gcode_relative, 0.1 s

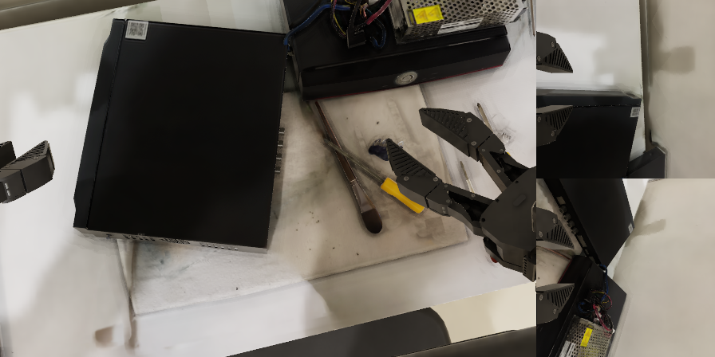R 309 -164 129, 79 43 -44, 50 -87 4, 42. L 376 228 123, 51 -40 -76, -28 -92 29, 39. Camera 149 23 783, 22 -5 -97, -22 -98 0

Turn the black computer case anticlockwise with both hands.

T1 G91 G1 X-6.6 Y6.1 Z-2.3 A-0.4 B0.5 C1.5 S42.4
T2 G91 G1 X1.3 Y-0.4 Z-1.3 A-0.9 B1.8 C-0.9 S39.4
